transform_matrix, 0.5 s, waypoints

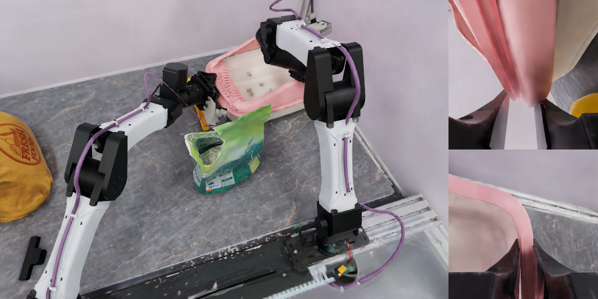R 414 -458 136, -4 -90 -43, -93 -12 34, 12. L 542 -173 89, 37 -85 -37, -2 40 -92, 24. Camera -119 -2 745, 52 -16 -84, -30 -95 0
right matrix: 0.355 -0.934 -0.043 0.414 -0.418 -0.117 -0.901 -0.458 0.836 0.338 -0.432 0.136; gripper: 0.012
left matrix: -0.929 -0.018 0.369 0.542 -0.346 0.395 -0.851 -0.173 -0.131 -0.918 -0.373 0.089; gripper: 0.024

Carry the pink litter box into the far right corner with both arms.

right matrix: 0.327 -0.944 -0.040 0.419 -0.390 -0.096 -0.916 -0.461 0.861 0.315 -0.399 0.134; gripper: 0.000
left matrix: -0.927 0.003 0.375 0.545 -0.344 0.394 -0.852 -0.173 -0.150 -0.919 -0.365 0.088; gripper: 0.000
